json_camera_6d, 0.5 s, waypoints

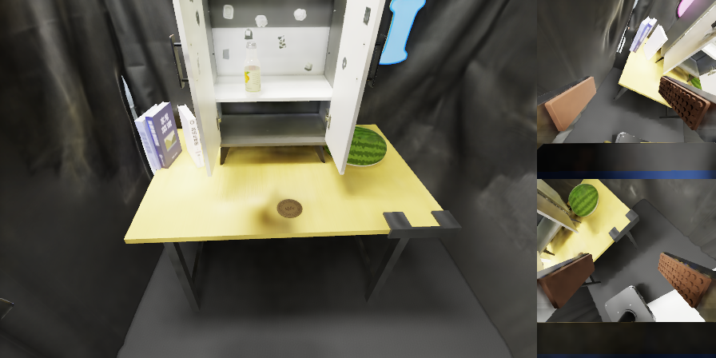R 512 81 358, 4 27 96, 78 60 -20, 75. L -525 41 421, -1 1 100, 88 -48 1, 75. Base. Camera 730, 0 -77 -64
{"right": {"position": [0.512, 0.081, 0.358], "rotation": [0.628, -0.755, 0.190, 0.777, 0.597, -0.200], "gripper": 0.075}, "left": {"position": [-0.525, 0.041, 0.421], "rotation": [-0.476, -0.879, 0.007, 0.879, -0.476, 0.011], "gripper": 0.075}, "base": [0.000, 0.000, 0.000]}

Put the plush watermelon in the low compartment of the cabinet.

{"right": {"position": [0.512, 0.081, 0.358], "rotation": [0.627, -0.756, 0.190, 0.778, 0.595, -0.200], "gripper": 0.075}, "left": {"position": [-0.525, 0.041, 0.421], "rotation": [-0.475, -0.880, 0.004, 0.880, -0.475, 0.006], "gripper": 0.075}, "base": [0.025, -0.003, 0.010]}
